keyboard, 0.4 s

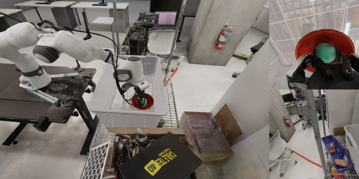R 53 680 546, 17 98 -10, 25 6 97, 60. Camera 720, 0 71 70, 100 0 0

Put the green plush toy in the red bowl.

> f1 z18
